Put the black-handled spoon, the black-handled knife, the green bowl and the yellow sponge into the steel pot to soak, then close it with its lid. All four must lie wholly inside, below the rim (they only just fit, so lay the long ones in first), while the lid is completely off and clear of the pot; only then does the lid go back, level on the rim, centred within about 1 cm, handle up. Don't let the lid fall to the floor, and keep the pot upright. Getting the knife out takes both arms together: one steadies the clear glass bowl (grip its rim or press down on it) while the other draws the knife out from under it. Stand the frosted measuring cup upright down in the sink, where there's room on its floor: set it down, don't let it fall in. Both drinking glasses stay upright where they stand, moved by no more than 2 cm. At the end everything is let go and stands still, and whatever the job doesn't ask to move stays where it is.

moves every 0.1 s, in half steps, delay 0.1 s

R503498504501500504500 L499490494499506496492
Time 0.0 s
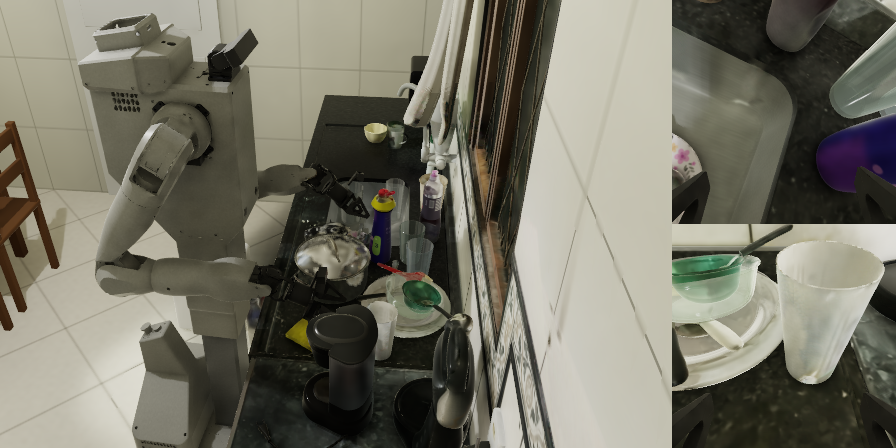C534 R504789573592537489487501401089e347776601 L523791695577563490518464409089e375781705

R505490507503500506500 L494482485501512492492
R510486515506502511486 L490468477502522486474e488488607
R519476517508502513486 L485460468501530482479e489480637
R524468523510502513483 L480456452499538480475e495474651
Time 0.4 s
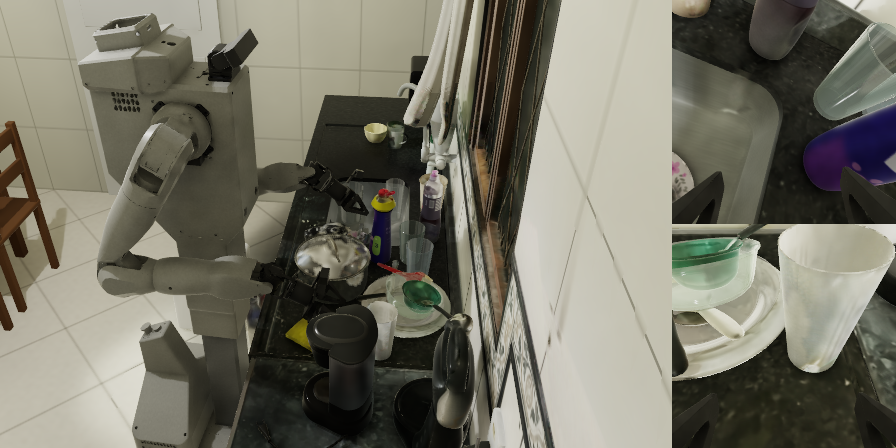C534 R504791574589545489487502401078e349777601 L523787693580558483508462408065e375780713

R524468523510502515491e549518501 L477452443499544480487e503470647
R522470523510502515485e550518498 L472458425497548482484e515470635
R522470523508500515491 L469464416498550486492e525470622
R516476512505500507495 L474480439499534492500e524476589
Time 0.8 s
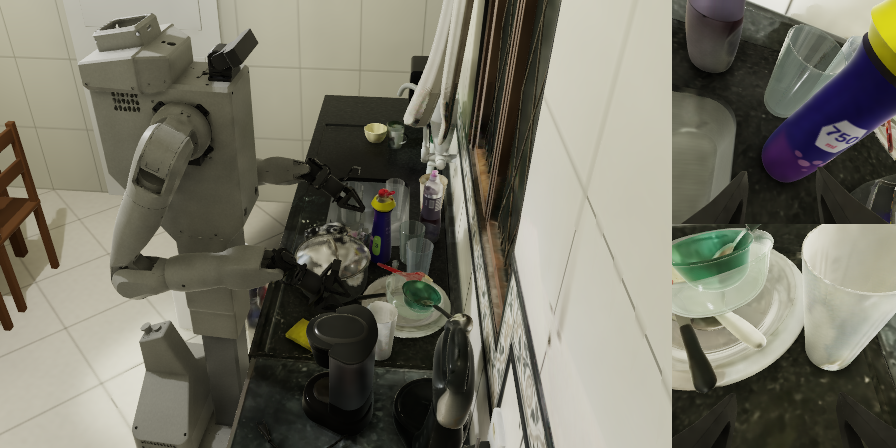C534 R507788579582556491485506401058e358780602 L521779683579549463483461410039e376777733

R516478514505502507490 L481484440499528494493e528484564
R515480518508502511490 L484484436499526494493
R513482518508500511494e523502349 L487484441499522494500
R516476514505498509491e530494301 L493488444500514498500
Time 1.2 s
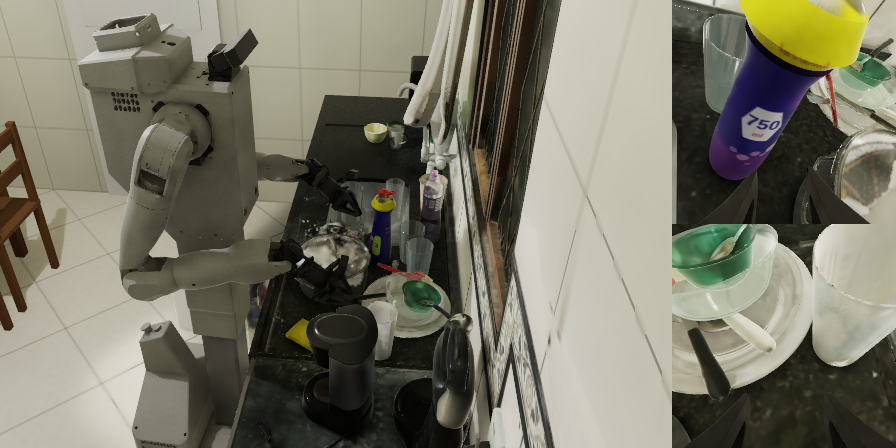C534 R510786582578562492482509402044e364782600 L517776671572544447463460416029e382774746

R512480502502500514491e544490301 L494490434502510498500e539510502
R514480512505498517495e557486319 L493486418500510498500e548514497
R510482515504496516500e550484353 L496488450500508498500
R512484510500494514495e554484378 L510490458502502500500
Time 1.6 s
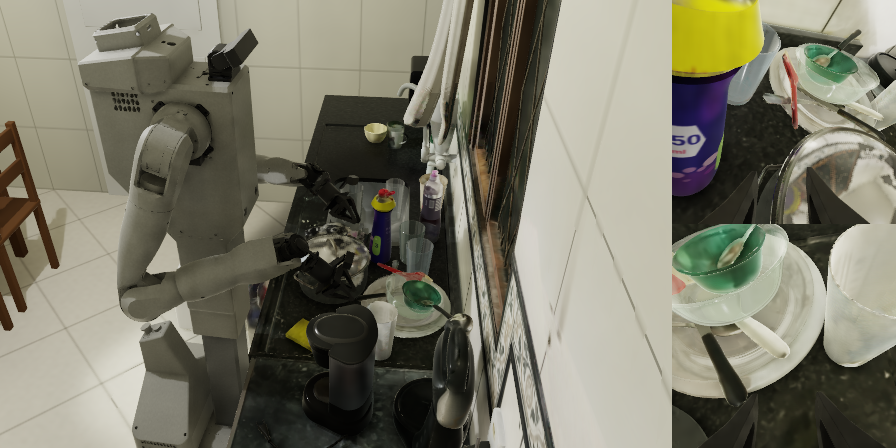C534 R511784584574567493481512403034e368782579 L515774658569543441456461419029e389776745

R513484508498490512495e554480392 L513494443504500501500
R518484509497488509500 L512494419505502503500e558526457
R517488507497486507500 L526488423503498506500e568528445
R516496512495482507500e545468410 L542490435507494505500
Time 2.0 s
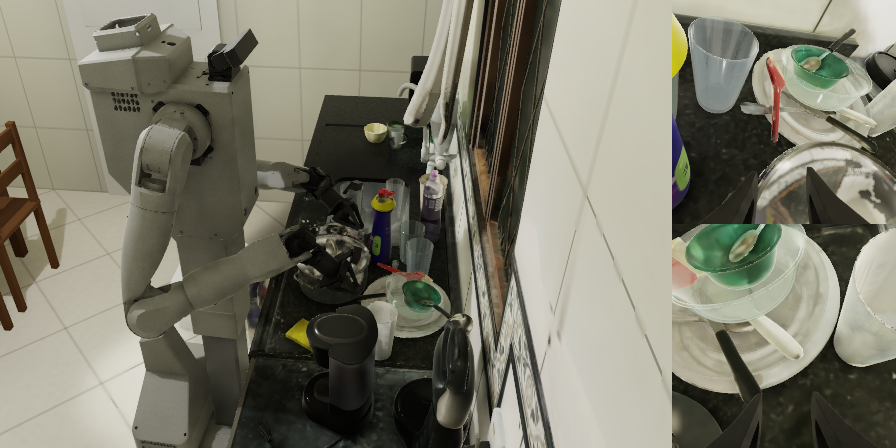C534 R513782586569572497485510402030e377778560 L518773647568546443456463418029e397780738

R513500516495478507500e545460400 L556492443507488505500
R512492496494486503500 L528490447501494506500e554514455
R513490494494488503500 L528496449501494508500e561510462
R513496508495484505500e541466437 L544506461509492509500
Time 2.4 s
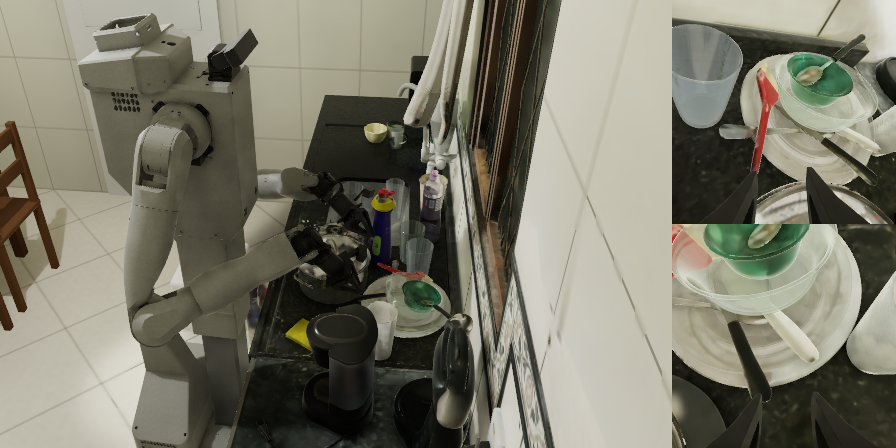C534 R515783588566575503496507400030e384773545 L525772637569551448463463415029e409784725

R512504522497478507500e549456426 L562508458512486510500
R514494500494486503500 L535494452503494508500
R519488489494488501500 L531500451502494512500e550502442
R514496510497482505500e544458447 L543514461506490515500e559498436
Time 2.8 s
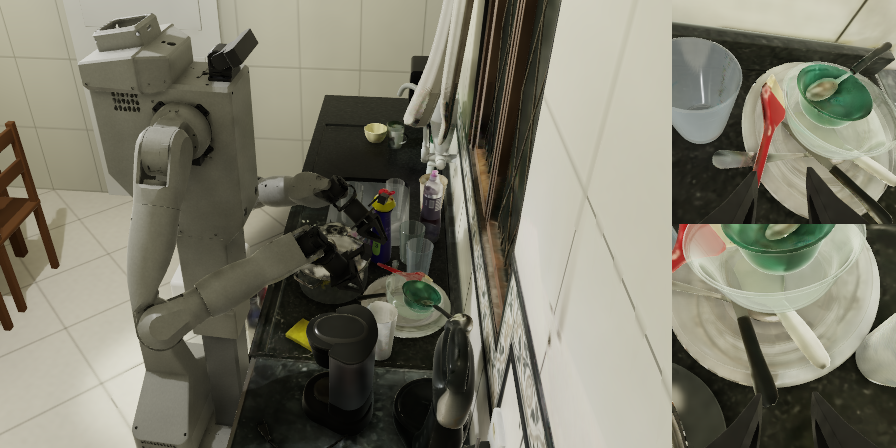C534 R517784590562578507506504400030e391766535 L535774631569559457472467410029e419785713

R509504521495478507500e554446433 L563522460511486519500
R514492500494488503500 L539500466505492509500
R523480492494490499500 L530504457502496510500
R515492506496484503500e543458461 L534520468504496510500
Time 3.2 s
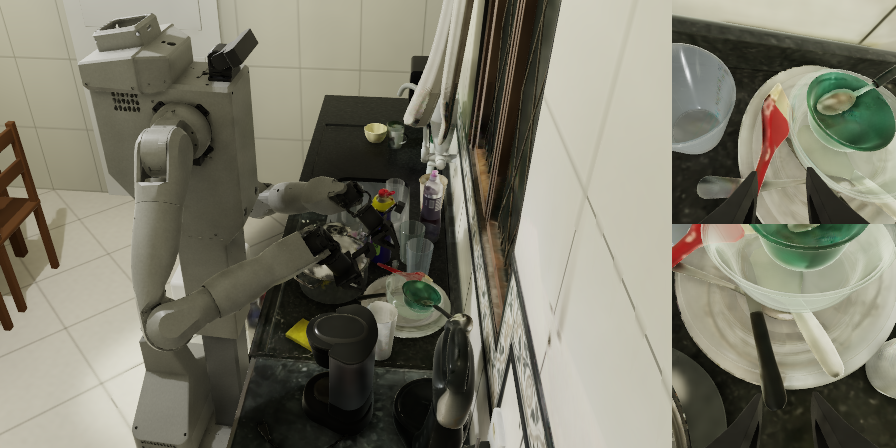C534 R517786593557581512517503402030e398760527 L545777626566567466482470406029e428785702

R507504519499482506500e546452456 L540532473506494511500e543488461
R510496502497486505500 L534516470503494508500e540488471
R522480488496494499500 L519504481
R514488502498492500500e534464472 L511508482
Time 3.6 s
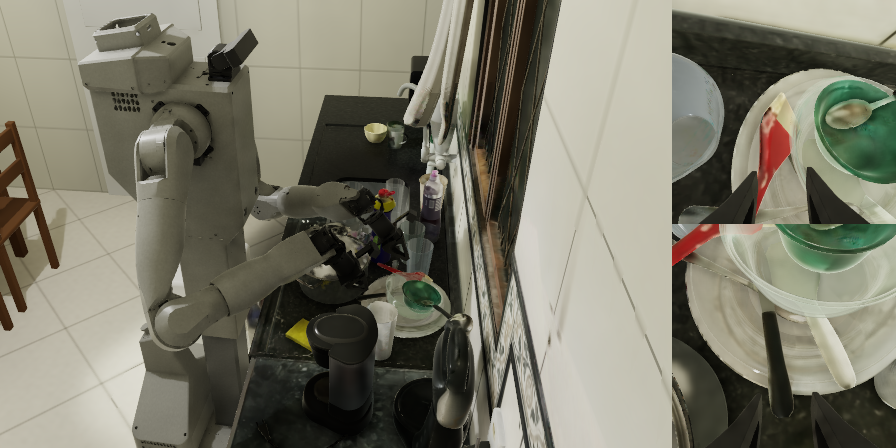C534 R520786595553583516526501404030e405753521 L552782623563572471488472405029e435783696

R506498513499488504500e537456468 L507514483
R504500510499486504500 L506520485501502504500
R522480497498492498500 L504514487
R518484497496492499500e531464479 L506508487e517496505
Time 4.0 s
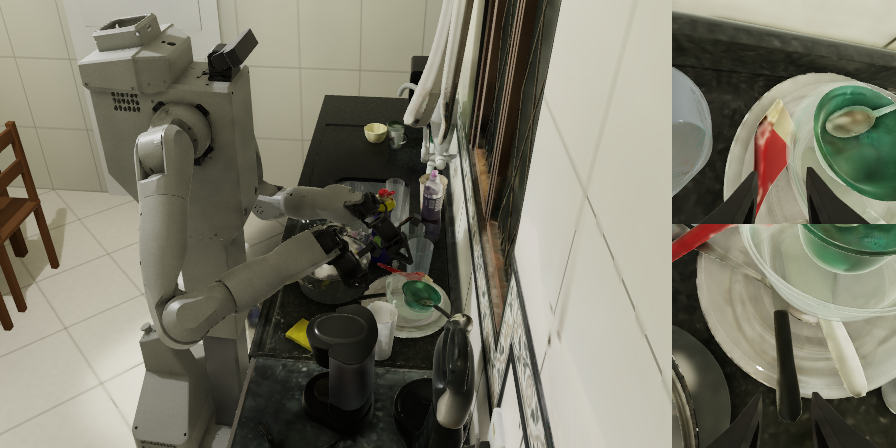C534 R520787597549585518533501406030e411747517 L554785621562573471489472405029e437782695

R505496509498490502500e535460476 L506508487e517496507
R503494506500494502500 L502506488
R518484497498494500500 L500506498
R515490506496488503500e536464486 L495502497
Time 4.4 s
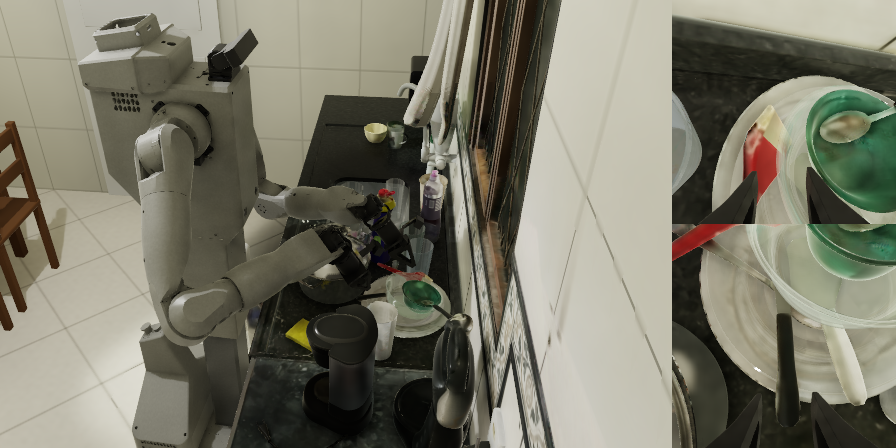C534 R521787597547586519538500407030e415742514 L556785619562573470488471405029e440781695

R506498511498490502500e530468487 L493502497
R505490507e519476489 L495502497
R511484494 L495502497
R508488499
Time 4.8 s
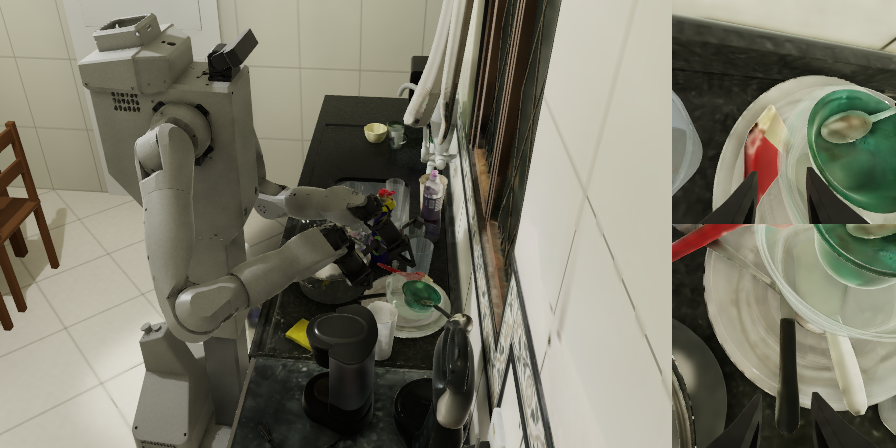C534 R522788598545587520542499409030e419739512 L556786619562573470488471405029e440781696

R501496504
R499496504
R499498504
R499498504
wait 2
R503508504 L506506497502498500495
R507516507 L511514494502498500495
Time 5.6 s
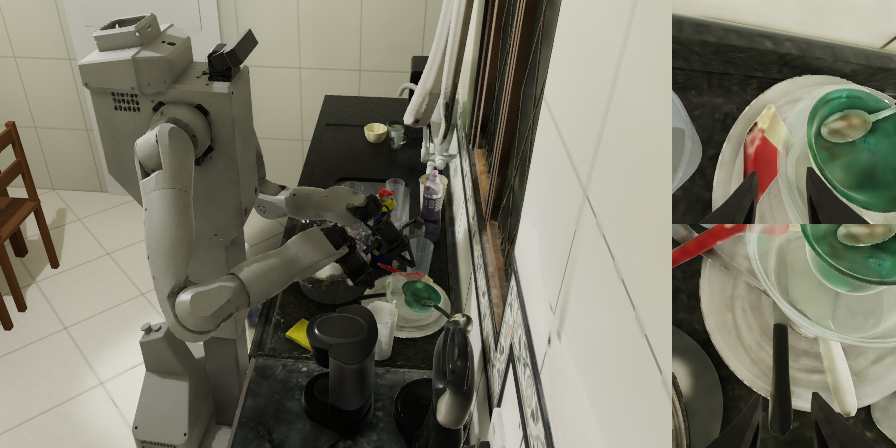C534 R522787598546587520542499409030e419738512 L556786619562573471488472405029e440781696

R510528511e522488499 L517522491500500500493
R512532512e530482497 L519522491
R515518508 L519516495
R524504498 L518512497
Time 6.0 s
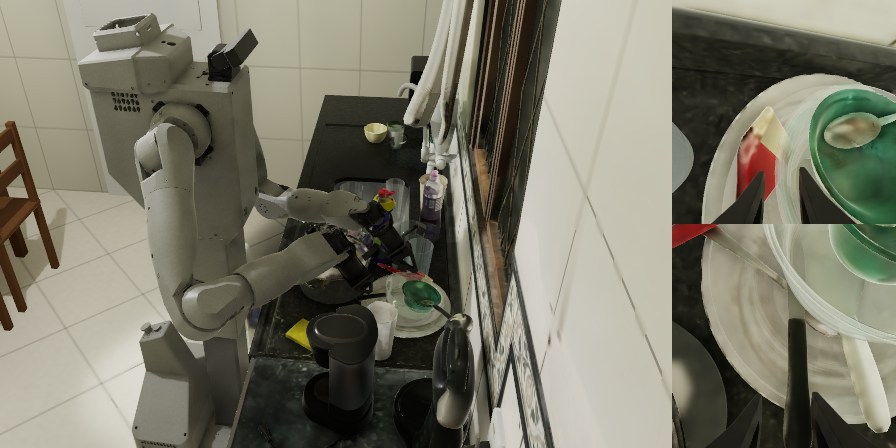C534 R522794600544588521542500409030e422737512 L558790617561573471488472405021e441781695

R516506501e524482496 L516512498
R509514507e525478494 L514510500
R509510503 L512510498
R519500495 L512510498
